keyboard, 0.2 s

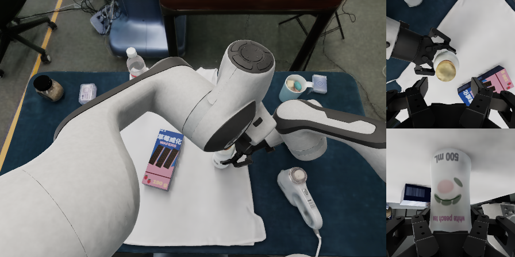R 87 786 230, -83 50 -25, 29 -1 -96, 49. L 80 611 230, 0 100 0, -74 0 -67, 66. Camera 878, -1 92 38, 100 1 0

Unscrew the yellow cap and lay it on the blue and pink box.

R> x40 L> d4 f13
